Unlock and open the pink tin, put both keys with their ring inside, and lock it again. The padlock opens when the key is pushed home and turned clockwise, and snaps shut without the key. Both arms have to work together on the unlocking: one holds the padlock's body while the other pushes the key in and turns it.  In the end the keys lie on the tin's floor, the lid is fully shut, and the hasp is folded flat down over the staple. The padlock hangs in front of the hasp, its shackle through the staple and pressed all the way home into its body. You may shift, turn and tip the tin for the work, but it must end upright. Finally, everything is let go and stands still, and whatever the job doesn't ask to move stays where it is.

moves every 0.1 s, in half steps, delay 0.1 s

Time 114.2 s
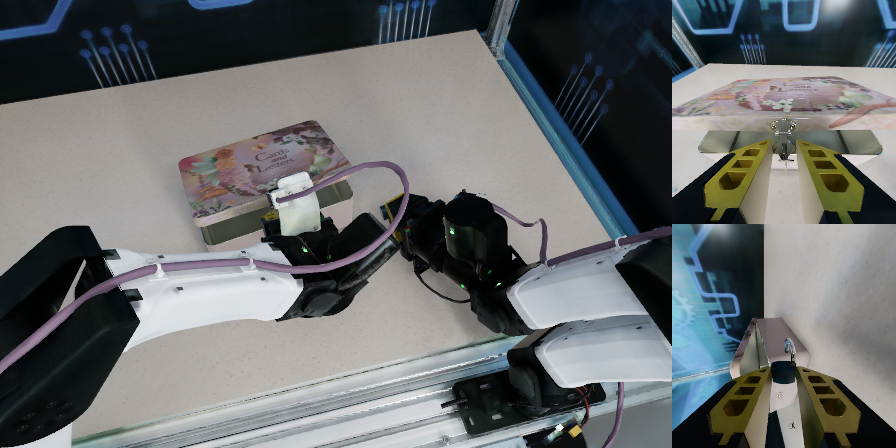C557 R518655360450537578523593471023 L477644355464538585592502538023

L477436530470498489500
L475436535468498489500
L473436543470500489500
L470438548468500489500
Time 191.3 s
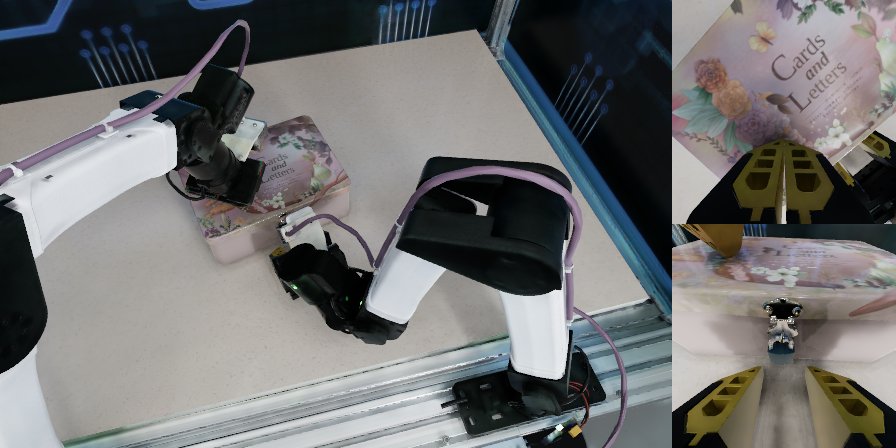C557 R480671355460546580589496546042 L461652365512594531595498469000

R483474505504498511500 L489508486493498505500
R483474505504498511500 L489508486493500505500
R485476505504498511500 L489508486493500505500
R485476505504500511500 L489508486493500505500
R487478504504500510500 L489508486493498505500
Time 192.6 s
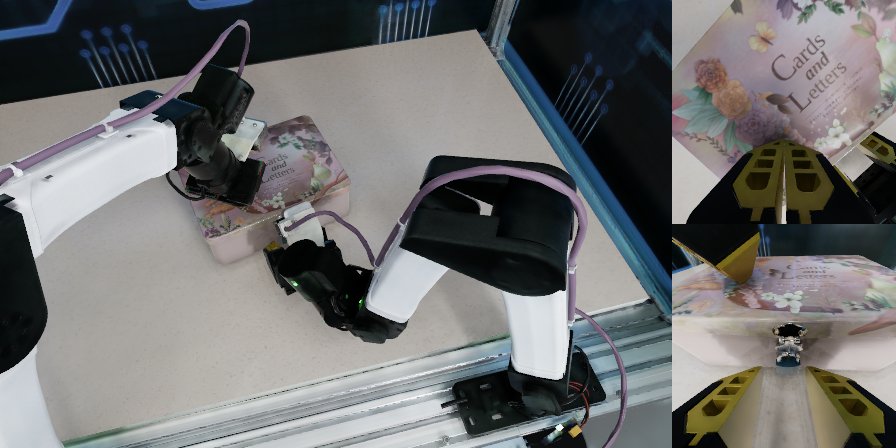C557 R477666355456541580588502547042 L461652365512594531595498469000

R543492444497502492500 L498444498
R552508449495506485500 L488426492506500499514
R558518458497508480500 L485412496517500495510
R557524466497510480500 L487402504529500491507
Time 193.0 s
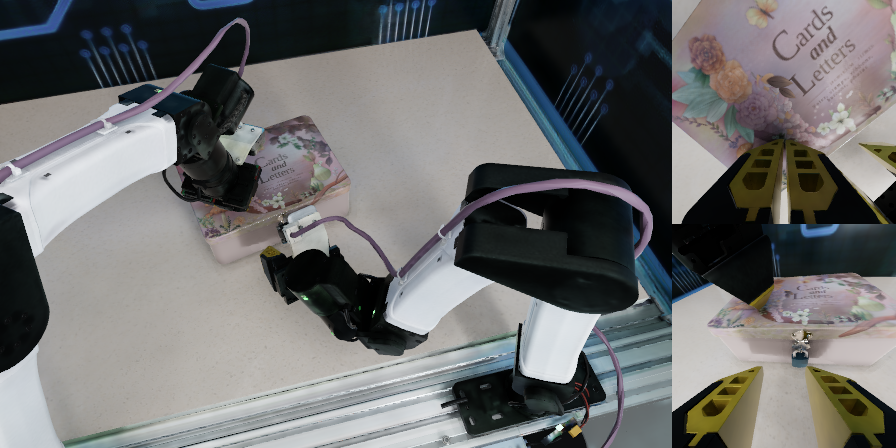C557 R477658347451537579586508550042 L459652361509597524595499469012

R553532479498510478500 L489390506535500490509
R547536490498510478500 L490386512538500487509
R542538497499510480500 L491390520538500487506
R538536498499508480500 L492400522537498490500
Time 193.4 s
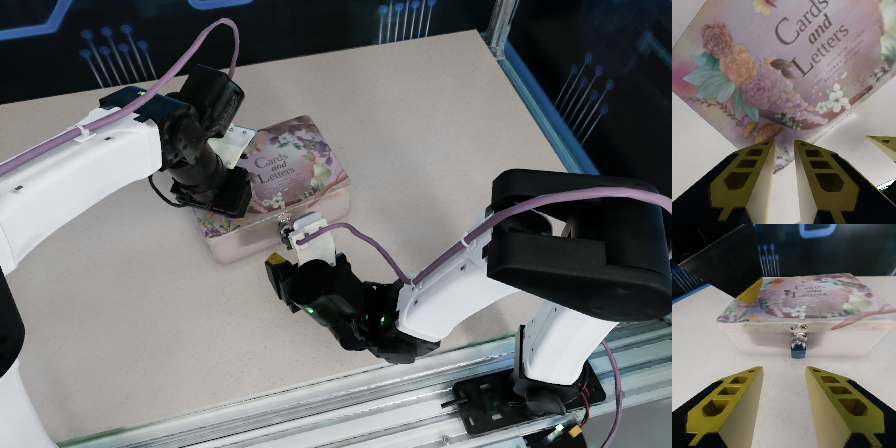C557 R479657344452538579587508549042 L458648357509596526595499468019

R536534496499508482500 L493406528537498490500
R536534496499506482500 L493408530537498490500
R532528497499506484500 L493404532539498489500
R520520499500504488500 L492400534539498489500
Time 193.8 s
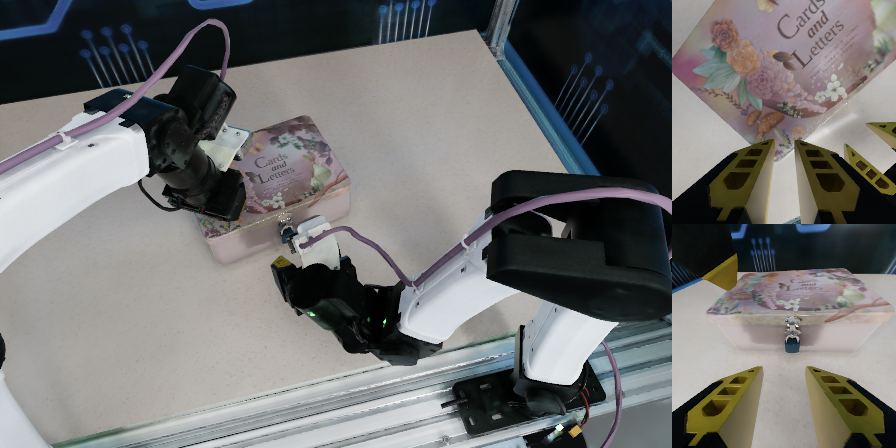C557 R483660344456541580588503547042 L456646355510596527595499468020

R510510500501502494500 L494404536539498489500
R504504499 L496410539537498490500
L498416539537498490500
L500418538535498490500
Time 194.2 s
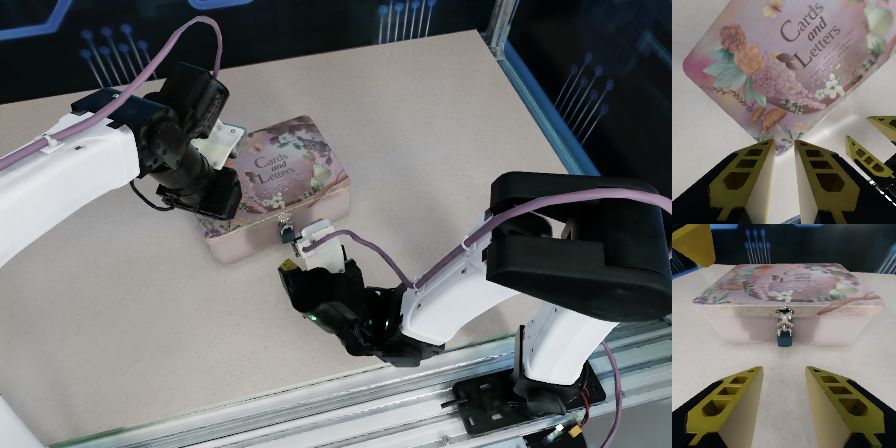C557 R484661344458542580589501546042 L455644354510595528595499468020

L500418538535496490500
L501414540537496490500
L503420540535498490500
L504436534529498491500
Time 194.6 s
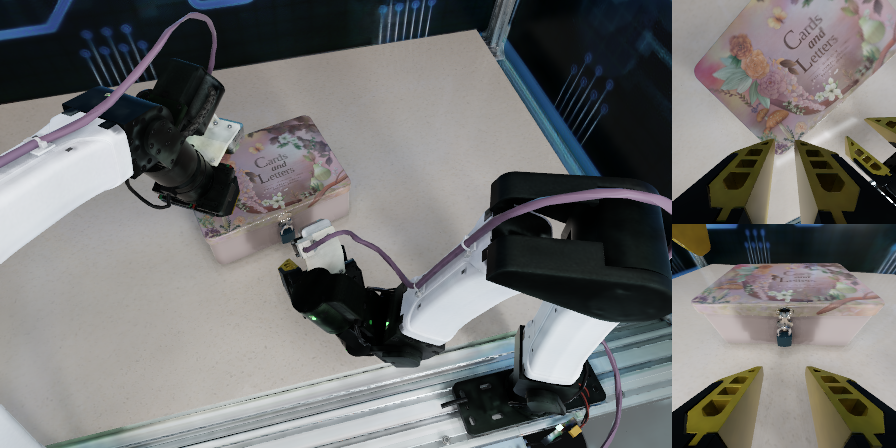C557 R484661344458542580589501546042 L455640355511594533595500468020

L506460525519500493500
L507480517510500496500
L506492511
L503494508
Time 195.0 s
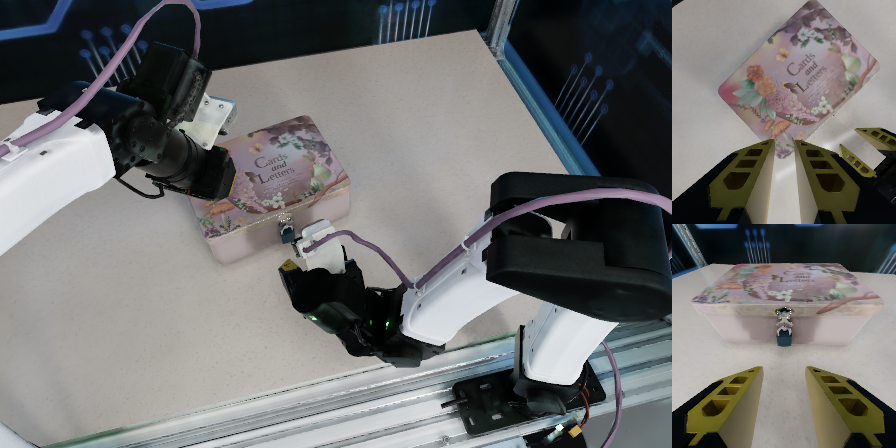C557 R484661344458542580589500546042 L455634358514590542595500469020

L503496506
L503500504
hold
L502504500
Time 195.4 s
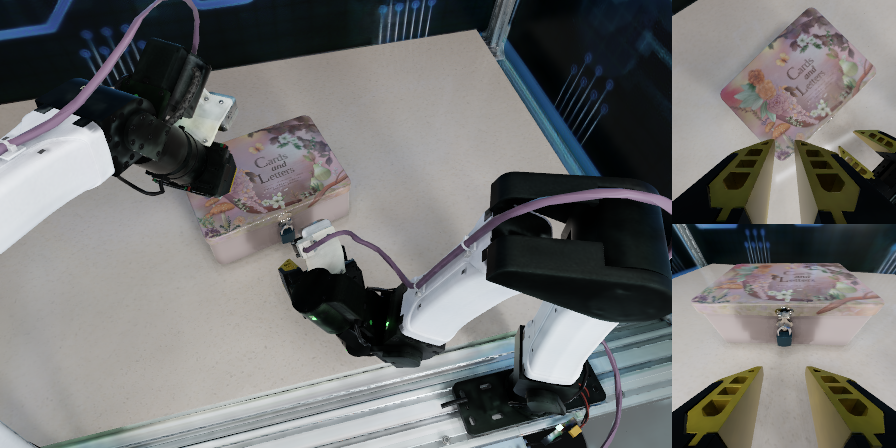C557 R484661344458542580589500546042 L455633359514589543595500469020

L502504500
L500506500
L500508498
L500508498
L500508498
L500508498
L500508498
L500508498
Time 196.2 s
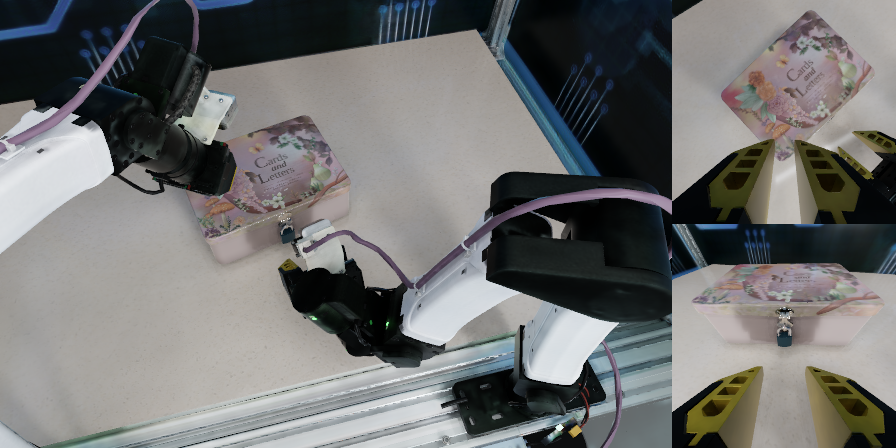C557 R484661344458542580589501546042 L455633359514589544595500469020

L500508498
L500508498
L500506498
L500504498
hold
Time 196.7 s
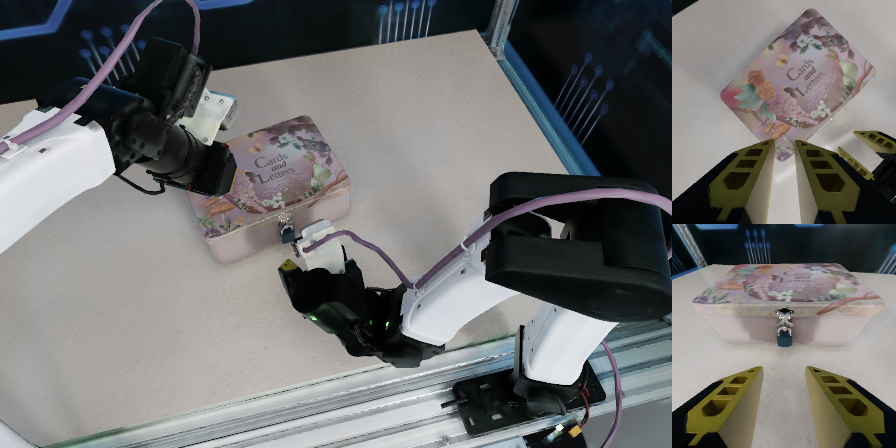C557 R484661344458542580589501546042 L455633360514589543595500469020

hold
hold
hold
hold
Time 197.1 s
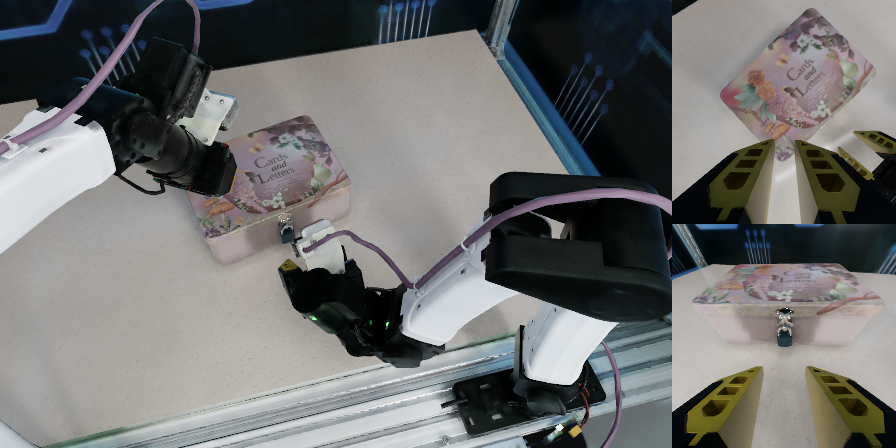C557 R484661344458542580589501546042 L455633360514589543595500469020

hold
hold
hold
hold
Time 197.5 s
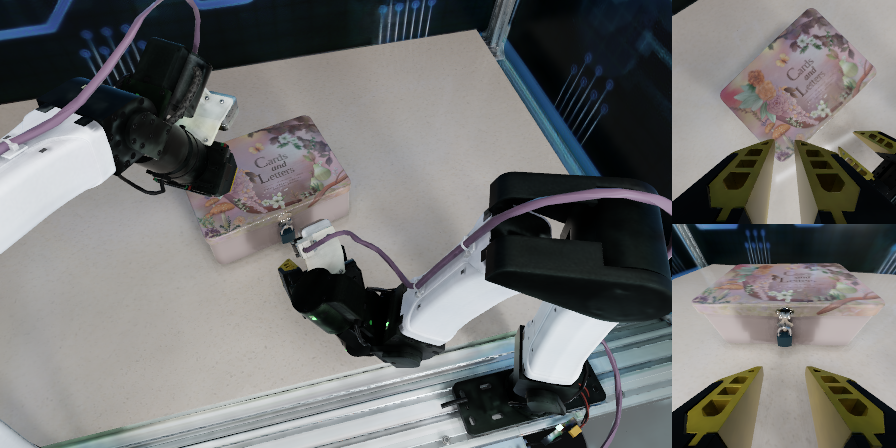C557 R484661344458542580589501546042 L455633360514589543595500469020

done
